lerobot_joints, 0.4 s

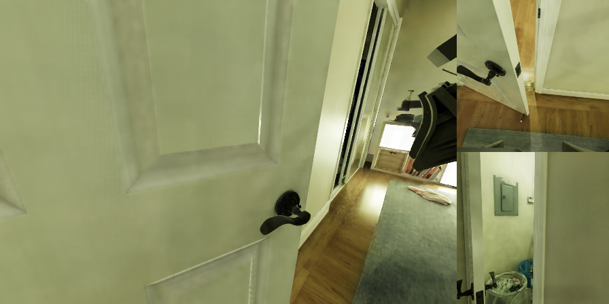R joints 1 73 71 -42 1 0, 333 4 208, 72 0 -69, 1 -100 1, 74. Camera 396 446 315, 62 -72 -31, -75 -66 0
{"j1.pos": 1.1, "j2.pos": 72.9, "j3.pos": 70.8, "j4.pos": -42.0, "j5.pos": 0.9, "j6.pos": 0.2, "grip.pos": 100}

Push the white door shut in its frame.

{"j1.pos": 7.5, "j2.pos": 72.9, "j3.pos": 68.2, "j4.pos": -31.1, "j5.pos": 5.4, "j6.pos": 3.8, "grip.pos": 21}
